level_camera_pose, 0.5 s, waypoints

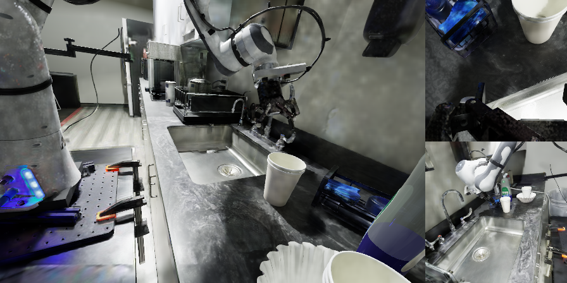R 225 160 505, 22 81 -54, -97 25 -3, 88. Camera 299, 4 39 92, 99 -11 0
R556540376522581446403525497088

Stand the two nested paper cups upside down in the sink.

R545554363536536414407511465087
